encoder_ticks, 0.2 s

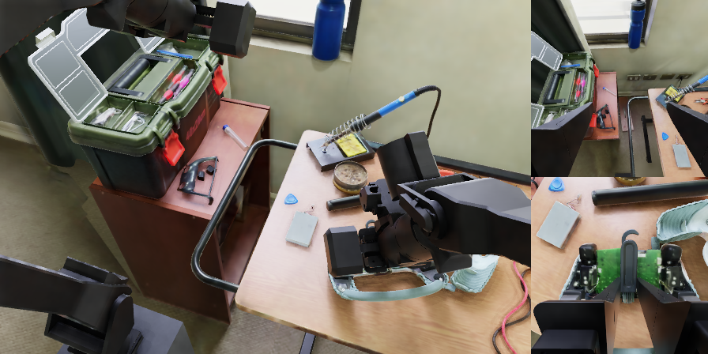R joints 33 79 38 -27 3 6, 245 -82 41, 35 17 -92, 44 -90 0, 15. L joints 0 70 74 -45 0 1, 349 228 283, 76 -1 -65, -2 -100 0, 86. Camera -108 -30 554, 64 23 -74, 34 -94 0
2418,2941,2485,1742,2077,2115,15,2044,2839,2887,1536,2051,2057,86

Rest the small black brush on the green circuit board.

2419,2935,2478,1749,2079,2115,29,2044,2839,2887,1536,2051,2057,86
